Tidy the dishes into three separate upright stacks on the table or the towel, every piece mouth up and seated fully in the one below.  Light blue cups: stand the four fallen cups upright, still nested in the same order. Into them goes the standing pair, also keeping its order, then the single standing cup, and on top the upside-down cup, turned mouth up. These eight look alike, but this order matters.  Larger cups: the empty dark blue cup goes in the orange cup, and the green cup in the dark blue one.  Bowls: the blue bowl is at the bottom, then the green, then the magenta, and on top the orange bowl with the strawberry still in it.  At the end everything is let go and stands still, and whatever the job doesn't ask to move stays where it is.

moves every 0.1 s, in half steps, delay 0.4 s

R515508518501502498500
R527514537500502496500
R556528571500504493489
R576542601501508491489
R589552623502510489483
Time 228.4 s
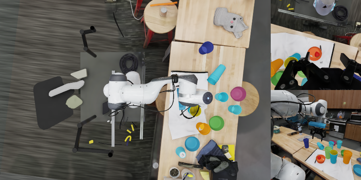C589 R569922247476597507489490599088e468853251

R596558629502510489492
R600560631502510489485
R602560631502512489492
R605556630503512490486
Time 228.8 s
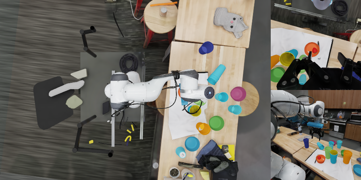C589 R578926259481598507490491599077e472852252

R605556630504512489492
R607556631504512489486
R607556631503512490492
R606558633503512490486
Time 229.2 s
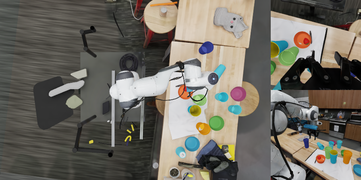C589 R592936278487599507493492599060e483851255

R608560634503512490492
R605560625502510492489
R603560617501508491495
R588548592499506495500
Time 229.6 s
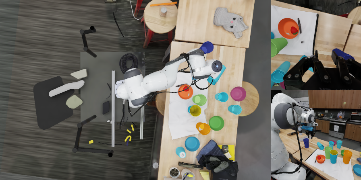C589 R606945297494599508496491600044e498852258

R574538572498504496500
R551522543
R534508522
R521500508
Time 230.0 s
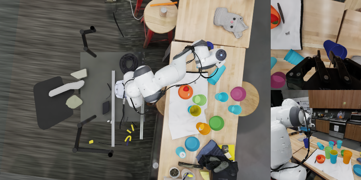C589 R619954315499599510500490599032e512856263

R513496501
R509496501
R505498499
hold
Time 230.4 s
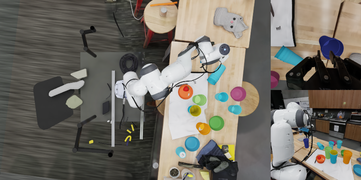C589 R624957321499599511500489599032e520859265

hold
hold
hold
hold
